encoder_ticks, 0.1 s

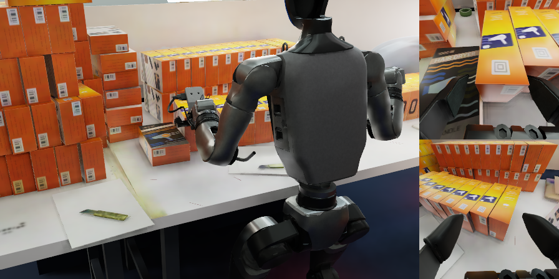R joints -3 -24 -62 -37 6 57 77, 229 -285 185, 90 33 -28, 33 -94 -6, 82. L joints -13 26 3 -25 -31 53 8, 331 162 93, 87 -13 -48, -15 -99 0, 81. Camera -752 578 538, 84 -37 -40, -40 -92 0
2016,1775,1347,1631,2117,2698,2929,82,1897,2345,2086,1760,1698,2647,2137,81

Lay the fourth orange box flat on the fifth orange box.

2016,1775,1347,1631,2117,2698,2929,82,1870,2344,2076,1793,1703,2640,2130,82
